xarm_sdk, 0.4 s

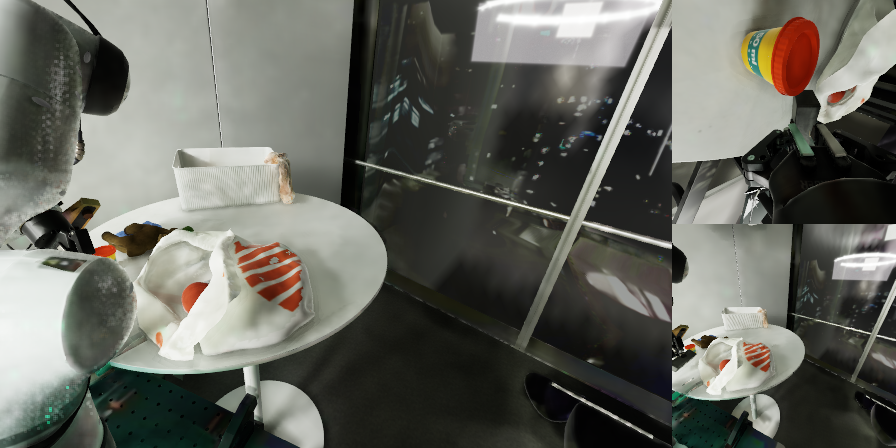R 256 342 50, -6 -79 -61, 29 -60 75, 28. Camera -60 -342 488, 84 32 -44, 38 -92 6
arm.set_servo_cartesian([256.4, 342.4, 50.2, 129.0, 15.8, 7.8])
arm.set_gripper_position(274)

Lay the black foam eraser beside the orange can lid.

arm.set_servo_cartesian([258.8, 349.8, 39.1, 130.2, 13.7, 9.0])
arm.set_gripper_position(2)
